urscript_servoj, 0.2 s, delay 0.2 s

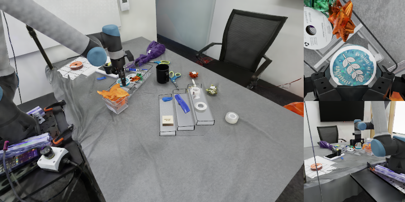R joints -192 -67 115 -139 -93 3, 542 11 79, -1 -5 -100, -25 -97 5, 72. Camera 264 -727 611, 40 62 -67, 81 -58 -6
servoj([-3.3487, -1.1647, 2.0102, -2.4175, -1.6188, 0.0484])
rq_move(38)

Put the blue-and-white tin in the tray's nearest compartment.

servoj([-3.3583, -1.0955, 2.0404, -2.5138, -1.6210, 0.0359])
rq_move(158)
